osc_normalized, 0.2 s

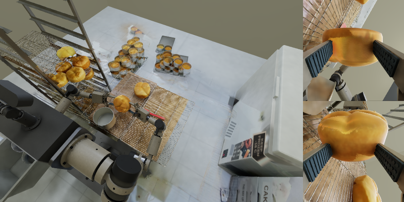R 413 -135 102, 14 98 -13, 49 5 87, 67. L 400 -12 103, 33 -93 -13, 49 6 87, 62. Camera 47 -521 1036, 45 24 -86, 48 -88 1

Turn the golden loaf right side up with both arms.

[0.002, 0.000, -0.030, -0.057, 0.216, -0.041, -0.71, 0.003, 0.002, -0.033, 0.011, 0.221, 0.037, -0.59]
